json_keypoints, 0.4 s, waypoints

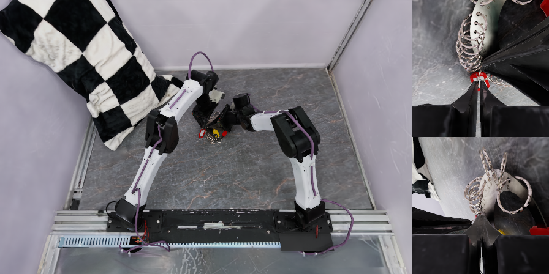R 411 27 15, 35 74 -57, -26 -51 -82, 0. L 401 56 30, -7 -14 -99, -54 -83 16, 2. Camera -167 14 956, 48 3 -88, 1 -100 -3
{"right": {"points": [369.0, -62.0, 84.3, 413.9, 31.8, 23.6, 408.8, 21.5, 7.3]}, "left": {"points": [409.3, 72.9, 148.2, 395.5, 46.8, 31.4, 407.3, 64.8, 28.0]}}

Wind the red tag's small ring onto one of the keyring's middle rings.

{"right": {"points": [364.3, -63.9, 72.8, 408.3, 28.9, 9.9, 402.7, 18.5, -6.2]}, "left": {"points": [410.4, 75.4, 149.8, 399.1, 52.2, 32.2, 410.0, 68.8, 29.6]}}
